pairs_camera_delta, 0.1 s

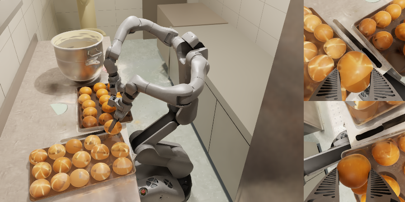R -212 26 1902, 16 82 55, -98 9 15, 88. L -239 157 1713, -38 66 65, 38 -52 76, 90. Base. Camera 1227, 0 -83 -56

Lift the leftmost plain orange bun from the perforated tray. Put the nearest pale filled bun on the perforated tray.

R: position x=-2 y=-6 z=-5 rotation rx=-0.1 ry=-0.1 rz=+0.2 grip=-3 | L: position x=-2 y=-6 z=-6 rotation rx=-0.2 ry=-0.2 rz=+0.2 grip=-3 | base forward=+0 left=+0 turn_left=+0.0
